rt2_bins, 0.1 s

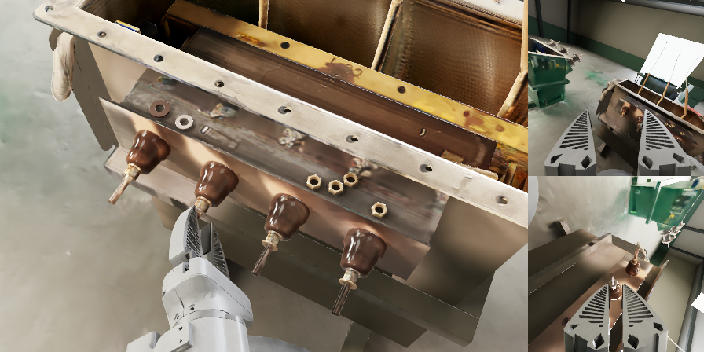R 512 71 786, 85 22 -47, 26 60 76, 28. L 353 263 976, 93 0 -37, 13 -94 32, 119. Camera 246 -39 1433, 47 5 -88, 10 -100 0

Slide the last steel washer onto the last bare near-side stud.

0 127 129 133 142 127 123 195 128 128 128 128 128 128 2
